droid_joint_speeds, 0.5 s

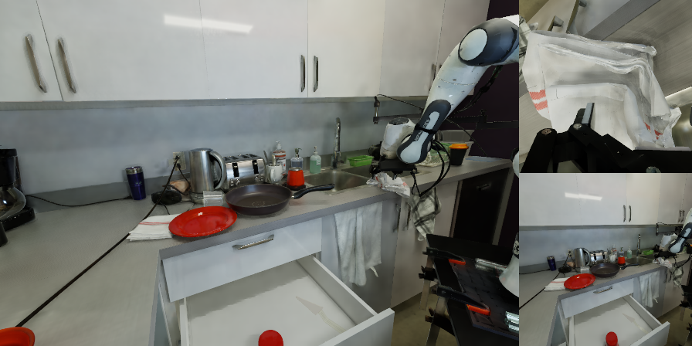R joints -47 15 -11 -132 -43 171 60, 353 -512 53, 12 -46 -88, 97 26 -1, 89. Camera 359 716 375, 51 -83 -23, -86 -51 -6

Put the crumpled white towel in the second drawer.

[0.03, 0.11, -0.05, 0.07, 0.01, 0.05, 0.01, 0.00]
